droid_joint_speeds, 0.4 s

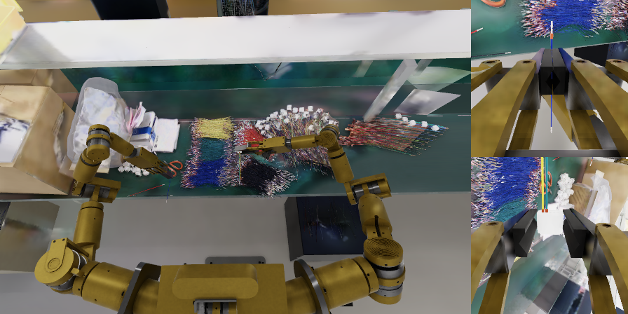R joints -45 59 75 -88 81 81 -141, 519 -54 251, 17 85 -50, -11 52 84, 29. L joints 12 63 -53 -91 -85 118 -71, 425 269 204, -2 -37 -93, -4 -93 37, 0. Camera -14 -48 1226, 46 2 -89, -1 -100 -2

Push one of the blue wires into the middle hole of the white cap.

[-0.07, 0.64, -0.03, 0.45, -0.42, -0.44, -0.09, 1.00, 0.00, 0.00, 0.00, 0.00, 0.00, 0.00, 0.00, 1.00]
